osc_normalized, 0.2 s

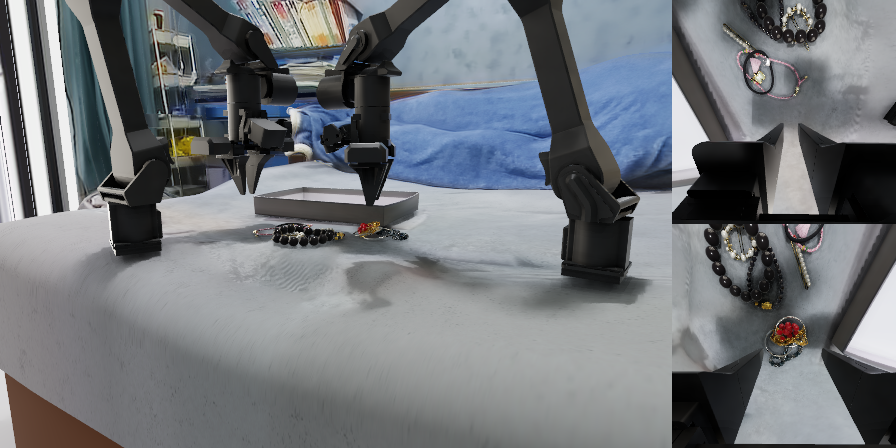R 185 -16 67, 0 -1 -100, 100 1 0, 68. L 187 211 78, 0 1 -100, -88 48 1, 16. Camera -605 -127 172, 96 21 -19, 22 -98 -1

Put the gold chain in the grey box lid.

[0.000, 0.023, -0.146, 0.000, 0.000, 0.000, -0.60, 0.000, 0.000, 0.000, 0.000, 0.000, 0.000, 0.59]
